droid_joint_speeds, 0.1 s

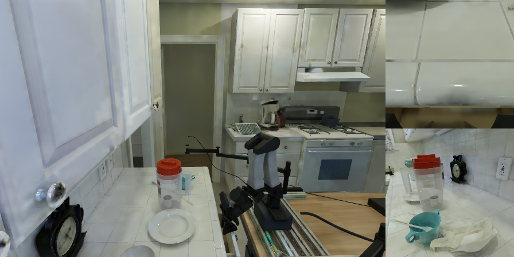R joints 19 104 9 49 16 15, 261 52 136, 73 -4 -68, -5 -100 1, 45. Camera 464 861 871, -6 -96 -26, -100 6 0

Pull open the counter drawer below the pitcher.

[0.11, -0.14, 0.03, -0.46, 0.14, 0.06, 0.40]
